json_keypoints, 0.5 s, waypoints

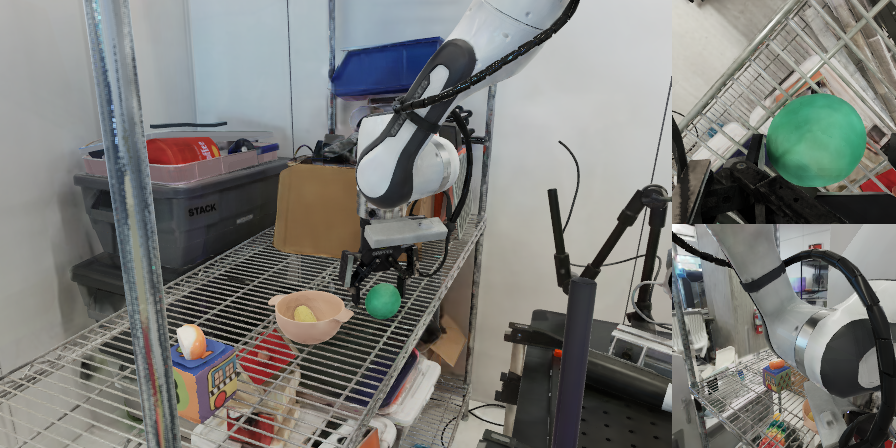R 613 -203 29, 0 0 -100, 69 72 0, 88. Camera 305 617 469, 41 -85 -31, -90 -44 0
{"arm": {"points": [612.3, -202.7, 148.7, 574.9, -241.8, 28.7, 650.1, -163.7, 28.8]}}

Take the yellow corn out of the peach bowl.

{"arm": {"points": [606.6, -194.1, 181.6, 568.4, -233.7, 62.0, 643.5, -155.9, 61.2]}}
